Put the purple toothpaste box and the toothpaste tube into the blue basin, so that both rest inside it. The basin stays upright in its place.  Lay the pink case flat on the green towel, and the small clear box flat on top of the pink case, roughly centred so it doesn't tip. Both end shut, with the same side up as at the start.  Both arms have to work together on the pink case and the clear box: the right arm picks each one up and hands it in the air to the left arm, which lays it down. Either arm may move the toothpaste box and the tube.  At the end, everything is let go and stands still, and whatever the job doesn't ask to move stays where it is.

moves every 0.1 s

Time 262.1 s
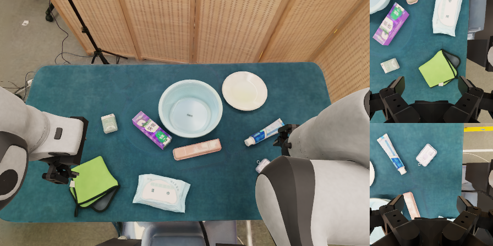C568 R555636275503600503493504400085e546554155 L428637280502600501497502400085e422554162

R504509507500498501485 L505507508499503499493
R508517515499496501485 L509515517499505498493
R512526522499494502488 L514523525498507496500
R513527525499493502500 L514523527498509495500
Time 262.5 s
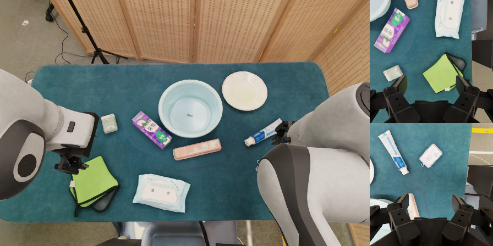C568 R558643281501600503499503400070e548551163 L431644287505600499488500401078e421550171

R512523523499493502500 L513520525498509495500
R511523522499493502500 L513519525499508496500
R511524523499493502500 L514521526498508496500
R512526524499493502500 L515522526498509496500
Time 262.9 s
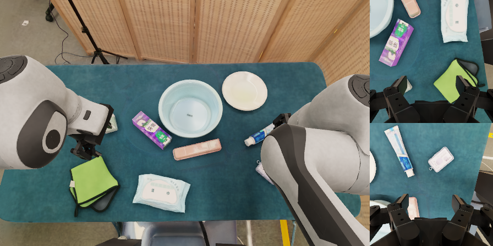C568 R563653290498600501510502401070e550547177 L437653296511599496476499403078e421547187

R508517516499496502500 L509514518498506497500
R507516516499496502500 L509514518499505497500
R508518518499494502500 L511516520499507496500
R512527524499493502500 L514524527498509495500
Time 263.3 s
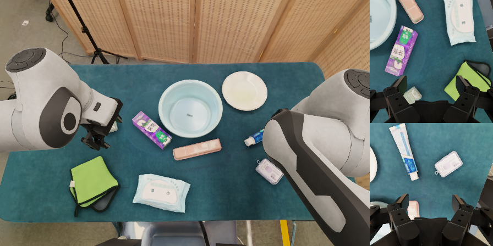C568 R566659295496600500516501401070e552546188 L441658303514599494468499405078e422546198

R509520518499495502500 L510518520498506497500
R507516516500495502500 L509513518499506497500
R508516517500494502500 L511513519499508496500
R512527524499493502500 L515523525498508495500
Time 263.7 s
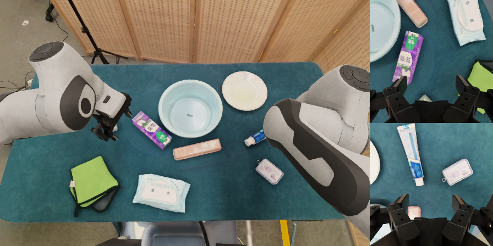C568 R570669304493600499526500403070e553547202 L446667312519598489456498410078e425548213

R509522518499496502500 L510519520498505498500
R507516517499496502500 L509514518499506497500
R508516517499494502500 L511513519499508496500
R513527523499493502500 L514524527498509495500
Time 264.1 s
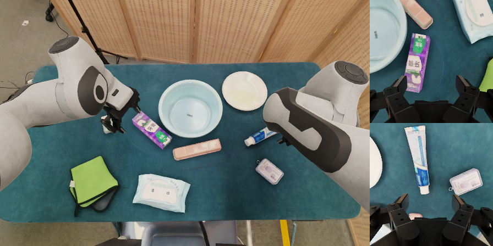C568 R574677311491600497534500406070e554550215 L450674320522596485447499415078e428552225

R510522517499495502500 L510520520498505498500
R507516513500496502500 L508514515498505497500
R504513511499495502500 L506511511499506497500
R506521513499495502500 L507518515498506497500
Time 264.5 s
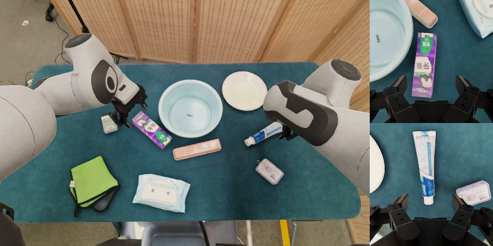C568 R577685317489599495540500408070e555555225 L454681326524595481440499420078e430557236

R506521512499496501500 L507520514499505498500
R504511509 L506510510499503498500
R501507504500498501500 L502506505499502498500
R500509502 L501508502499502498500
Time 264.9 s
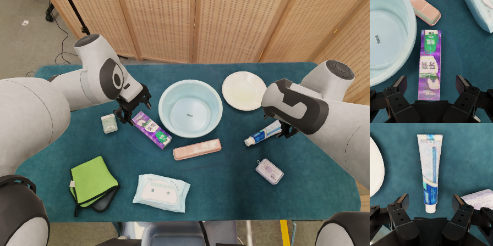C568 R578689319489599495543500410070e556558231 L455685329525595479437499422078e432560242

R501511501499499501500 L501511502500502499500
R501509502500498501500 L501509502500502499500
R500507502 L501507502
R501508502 L501507502499502499500
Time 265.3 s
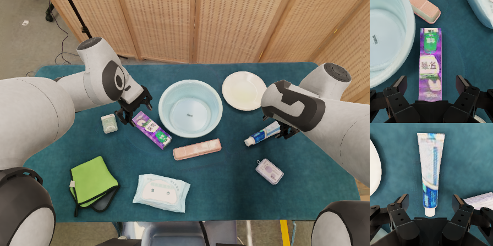C568 R579693320488599494545500411070e556559234 L456689330525594478435500424078e432562244

R501508502500499500500 L501508502
R500506501 L501505501
R500502501
hold
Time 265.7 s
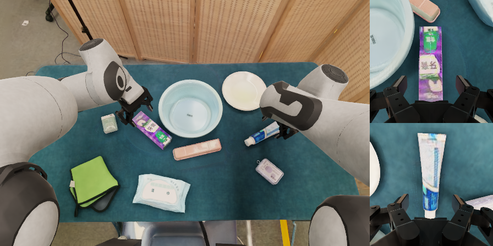C568 R579695320488599494546500411070e556560236 L456691330525594477434499425078e432563246

hold
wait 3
R501511500 L501511500
R501522500 L501522500
R502532500 L500531500
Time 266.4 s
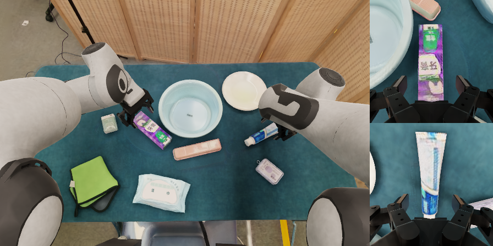C568 R579701320488599493546500411070e557562238 L456696329525594477434500425078e432565248

R501532501 L500532501
R500524502 L500524501
R500519502 L501520502
R501514502 L501514502
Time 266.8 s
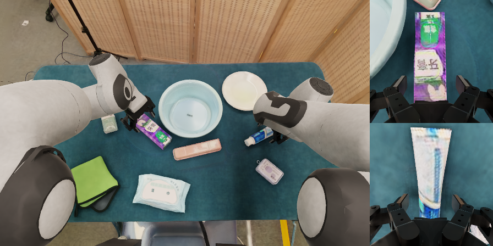C568 R579711320488599493546500411070e558567244 L456706329525594477434500425078e433569253

R501511501 L500511502
R501505501500500500460 L500505501500500499460
R500501501500500500460 L500502501500500499460
R500499501500500500460 L500500501500500500460
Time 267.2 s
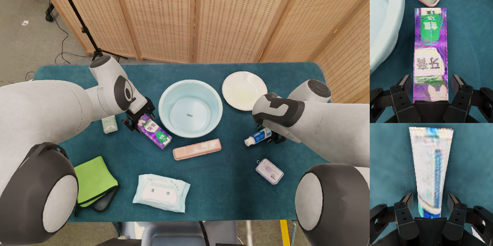C568 R579713320488599494546500411057e558569245 L456708330526594477434500425065e433571254

R500500501500500500460 L500500500500501500460
R500500500500500500460 L500501500500501500460
R500500500500500500463 L500501499500500501460
R500500500500500500466 L500501500500500501460
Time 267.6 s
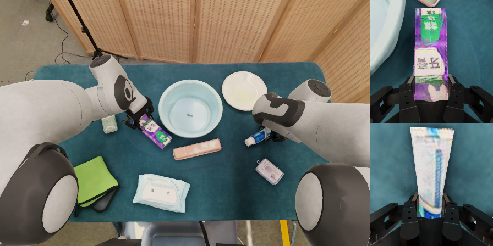C568 R579713320488599494546500411034e558568245 L456707330526594477434500425046e433571254

R500500500500500500466 L500501500500500500460
R500500500500500500466 L500501500500500500460
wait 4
R500490500 L498491498
R500480500 L497482496
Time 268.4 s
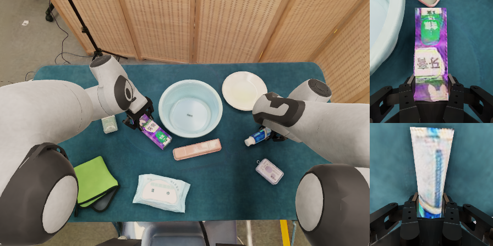C568 R579711320487599494546500411034e558567244 L456707330526594477434500425046e433570253

R499463500 L496464495
R499455499 L495453495
R496453499 L496450496
R494456500 L497454497
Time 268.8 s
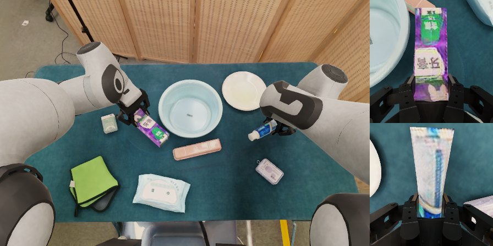C568 R578693321487599494546501411034e557560235 L454690328526594478434500425046e431562245

R493465501 L499463499
R493473501 L499470500
R497488500 L499484500
R500496499 L499494500
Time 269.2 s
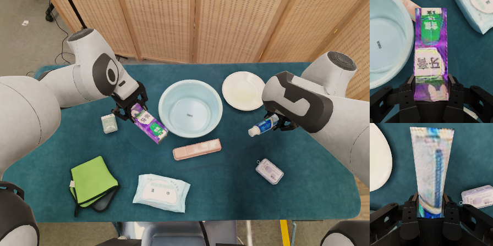C568 R575684321487599494546500411034e555557230 L454680328526594477434500425046e430559240

R502501499
L499498500
L500497501
L500497500
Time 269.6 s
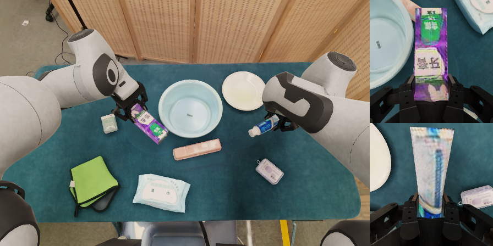C568 R576685321487599494546500411034e555557230 L454680328526594477434500425046e430559240

L499497500
L499498500
hold
hold
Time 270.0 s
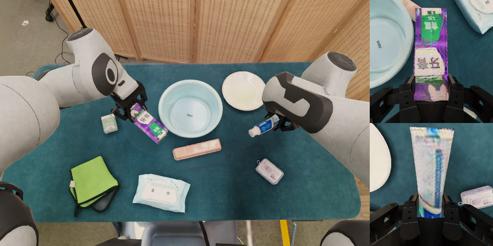C568 R576685321488599494546500411034e555557230 L454680328526594477434500425046e430559240

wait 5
R489496505502501499490
R478493509503503498490
R468490512505504496490
R467489510505505496490
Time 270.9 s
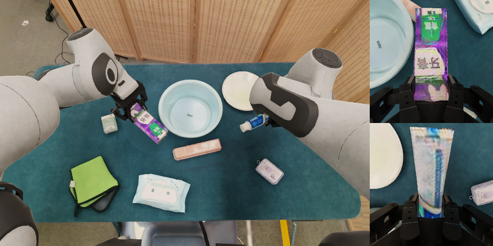C568 R568682325490600498543502410034e553556228 L454680328526594477434500425046e430559240

R471490510506505496490
R470492510505504496490
R469493512506505495490
R467494512506505495490
